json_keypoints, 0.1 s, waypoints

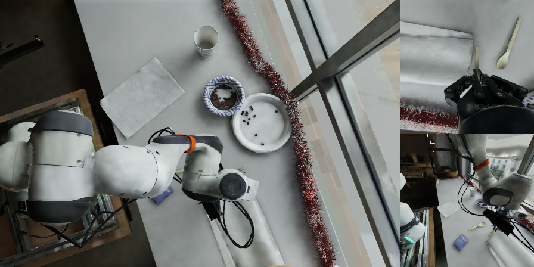R 504 -223 42, 2 0 -100, -16 99 0, 10. Camera 439 -155 1255, 3 10 -99, 94 -34 0
{"arm": {"points": [501.1, -223.5, 162.0, 506.0, -238.0, 42.0, 501.1, -208.9, 41.9]}}

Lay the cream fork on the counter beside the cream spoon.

{"arm": {"points": [495.0, -217.1, 183.6, 496.1, -226.8, 63.6, 493.0, -207.1, 63.6]}}
